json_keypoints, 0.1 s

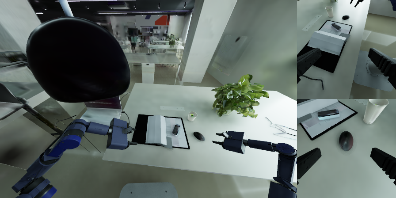R 472 -530 114, 54 46 -70, 65 -76 0, 82. L 425 81 263, 15 -73 -67, -98 -20 0, 82. Base. Camera 175 1 754, 78 -2 -63, -2 -100 0
{"right": {"points": [407.2, -585.3, 199.1, 438.2, -491.1, 114.5, 504.9, -568.2, 114.5]}, "left": {"points": [407.1, 169.0, 343.2, 374.9, 71.2, 263.2, 474.7, 91.4, 263.2]}, "base": [0.0, 0.0, 0.000]}

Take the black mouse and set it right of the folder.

{"done": true}
